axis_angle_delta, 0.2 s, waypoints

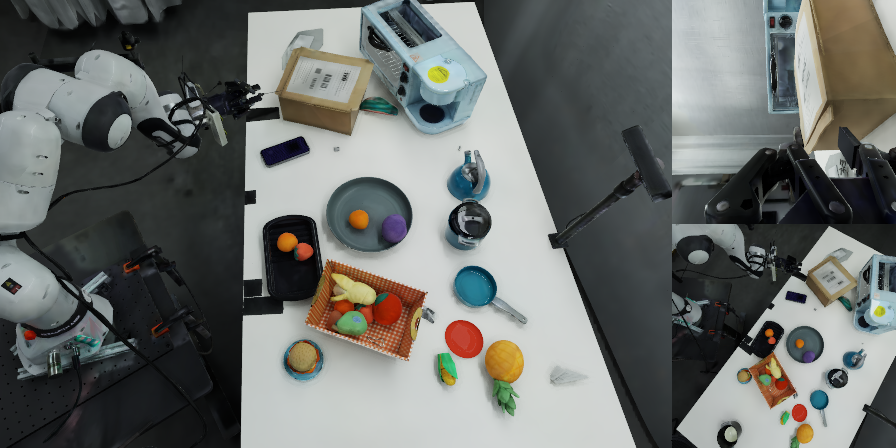R 694 372 133, 100 -7 -4, -4 0 -100, 41. Camera 364 -575 1122, 26 39 -89, 84 -54 1

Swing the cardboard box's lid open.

position: 3.1 0.4 -2.0; rotation: 0.29 0.93 0.23 1.8; gripper: 4.1
